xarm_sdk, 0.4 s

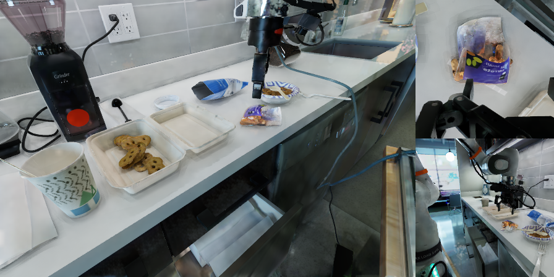R 442 -25 94, 1 10 -99, -32 94 9, 83. Camera 242 450 303, 52 -65 -56, -81 -58 -8
arm.set_servo_cartesian([441.9, -25.4, 94.3, 174.7, 2.4, -161.2])
arm.set_gripper_position(848)

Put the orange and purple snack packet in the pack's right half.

arm.set_servo_cartesian([432.8, -44.8, 79.5, 179.0, 0.5, -163.8])
arm.set_gripper_position(850)
